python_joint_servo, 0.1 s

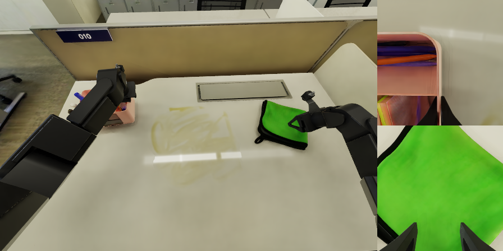R joints -7 38 -2 -79 -37 30 65, 525 -419 68, 39 14 -91, 36 -93 1, 46. L joints 32 -27 -33 79 33 33 -79, 623 288 94, 27 8 -96, 18 -98 -3, 2. Torso joints 0. Base. Camera 217 24 581, 50 0 -87, 0 -100 0
right.servo_j([-0.124, 0.670, -0.040, -1.374, -0.646, 0.517, 1.128])
right.gripper.move(0.046)
left.servo_j([0.551, -0.473, -0.576, 1.371, 0.579, 0.570, -1.387])
left.gripper.move(0.002)
torso.move(0.000)
base.move(0.000, 0.000, 0.000)

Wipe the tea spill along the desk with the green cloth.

right.servo_j([-0.125, 0.665, -0.038, -1.374, -0.642, 0.518, 1.127])
right.gripper.move(0.045)
left.servo_j([0.515, -0.574, -0.569, 1.407, 0.680, 0.552, -1.334])
left.gripper.move(0.000)
base.move(0.000, 0.000, -0.001)
